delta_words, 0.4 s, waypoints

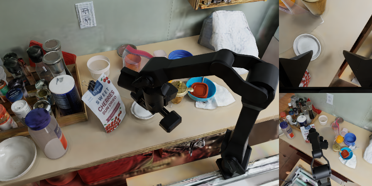R 58 660 441, 12 98 14, 64 3 -77, 85. Camera 712, 0 77 64, 100 0 0

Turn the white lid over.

R right 32 up 22 near 22 tipaway 8 ccw 26 tipleft 6 open 1
